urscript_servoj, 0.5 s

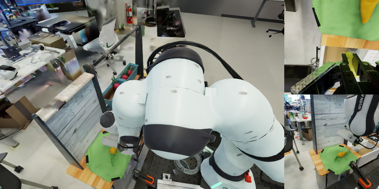R joints 40 44 -35 -131 -6 170 98, 525 -50 126, 10 -40 -91, 98 20 2, 12. Camera 218 343 911, 30 -66 -69, -91 -41 0
servoj([0.6993, 0.7729, -0.6182, -2.2867, -0.1014, 2.9737, 1.7130])
rq_move(219)

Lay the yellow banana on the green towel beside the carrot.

servoj([0.8831, 0.9255, -0.6494, -2.0469, -0.0874, 2.7471, 1.8678])
rq_move(254)
